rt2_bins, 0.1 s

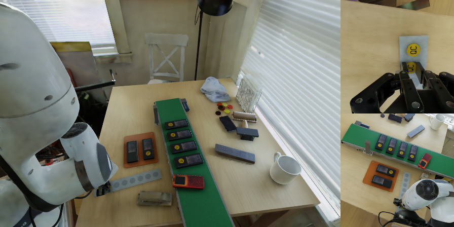R 228 28 15, -2 0 -100, 31 95 -1, 21. Camera 303 -359 679, 38 63 -68, 85 -53 -2

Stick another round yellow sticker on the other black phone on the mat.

0 137 133 132 128 127 123 226
